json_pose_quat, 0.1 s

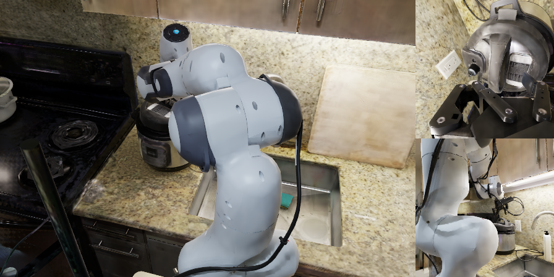R 563 323 474, 49 22 -84, -83 39 -39, 68. Camera -416 -33 1098, 76 18 -62, 23 -97 0
{"arm": {"position": [0.563, 0.323, 0.474], "rotation": [0.276, -0.548, 0.788, -0.054], "gripper": 0.068}}

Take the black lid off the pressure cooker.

{"arm": {"position": [0.582, 0.350, 0.480], "rotation": [0.291, -0.583, 0.756, -0.064], "gripper": 0.066}}
